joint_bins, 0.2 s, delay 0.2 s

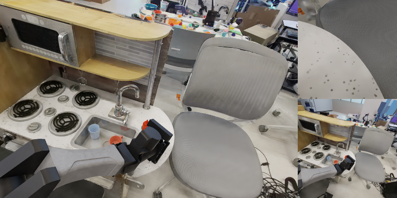R joints -34 180 139 9 -8 -5, 586 -371 19, 78 -36 -52, -42 -91 0, 34. Camera 216 -368 636, 72 14 -68, 31 -94 14

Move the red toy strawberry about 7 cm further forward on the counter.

128 127 126 131 128 128 199
